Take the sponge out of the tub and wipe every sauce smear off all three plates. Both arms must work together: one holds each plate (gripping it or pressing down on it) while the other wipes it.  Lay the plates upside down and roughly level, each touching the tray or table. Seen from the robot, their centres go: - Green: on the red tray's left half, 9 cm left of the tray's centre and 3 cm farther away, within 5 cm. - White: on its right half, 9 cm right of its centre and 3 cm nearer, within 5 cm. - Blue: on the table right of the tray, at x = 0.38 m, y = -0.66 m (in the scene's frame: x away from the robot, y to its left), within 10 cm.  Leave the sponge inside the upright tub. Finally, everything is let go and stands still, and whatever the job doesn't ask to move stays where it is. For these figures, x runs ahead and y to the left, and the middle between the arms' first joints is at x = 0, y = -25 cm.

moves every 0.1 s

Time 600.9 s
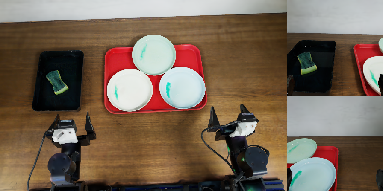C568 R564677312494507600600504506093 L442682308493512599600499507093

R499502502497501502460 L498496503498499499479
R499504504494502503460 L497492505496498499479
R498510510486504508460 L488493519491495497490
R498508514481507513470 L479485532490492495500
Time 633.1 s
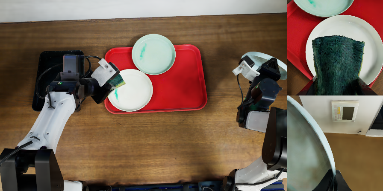C568 R612681356555501584500400501004 L470693338549577541565498424036

R495502502
R497501501
R498501501
hold
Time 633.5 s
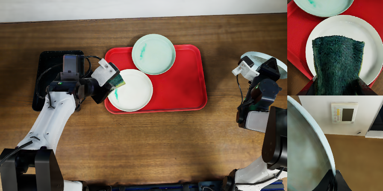C568 R612681356554501584500400501004 L470693338549577541565498424036

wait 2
R496499494499500501540
R492496488498500501540
R488497481497500502540
R484490478499500502520
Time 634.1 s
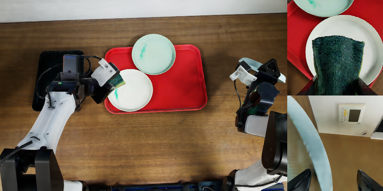C568 R609685352553507585502400507055 L470693338549577541565498424036

R484495477498501504511
R486501476496502505500
R489511477494503507500
R491518479492503508500
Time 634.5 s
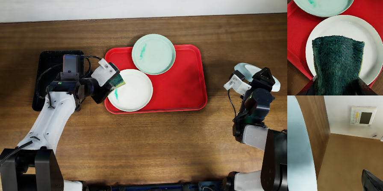C568 R603691344551520584507402518061 L470693338549577541565498424036

R491526481489503511500
R492529482487503512500
R493527486486504513500
R493526489486503513500
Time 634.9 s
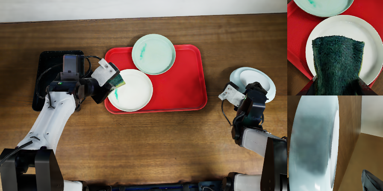C568 R601705337548543576519410539061 L470693338549577541565498424036

R494524496487503513500
R495518505490502513500
R494504505497502509500
R492494498501501505500
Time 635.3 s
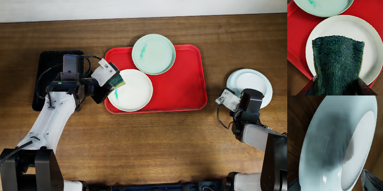C568 R598717332542564564532423556061 L470693338549577541565498424036

R490481491504501502500
R486474485505501501500
R485468482505501500500
R488465481504502499500
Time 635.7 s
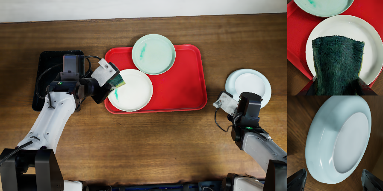C568 R592711326539565565533424556061 L470693338549577541565498424036

R488453486502498498500
R488443492500493498500
R475439504500486498500
R460439513501479498500
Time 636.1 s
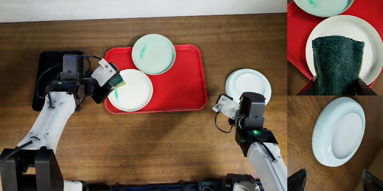C568 R586699321534570563527429564061 L470693338549577541565498424036

R445457512497474498500
R441469510495473498500
R439477509495474498500
R438484509494474498500
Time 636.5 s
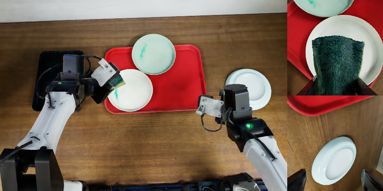C568 R566693323516576563506436576061 L470693338549577541565498424036

R438488508493475498500
R438490508493475498500
R438493507493475499500
R437495506493474499500
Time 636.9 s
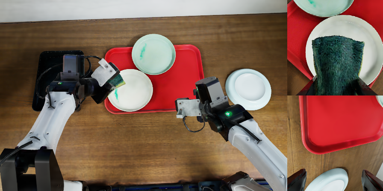C568 R546695324501583556483445582061 L470693338549577541565498424036

R437497506492473500500
R436498506492473500500
R435501505492472500500
R435504504491472500500
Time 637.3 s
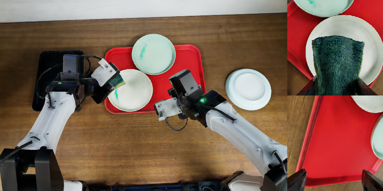C568 R526699326488589543460456580061 L470693338549577541565498424036

R437508503491472500500
R437511503491471501500
R450514502492474501500
R461516501493477501500
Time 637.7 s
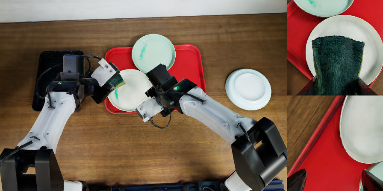C568 R510707327480594528440466572061 L470693338549577541565498424036

R476511500496483501500
R484506500499488502500
R489498501501492502500
R491494502502495502500
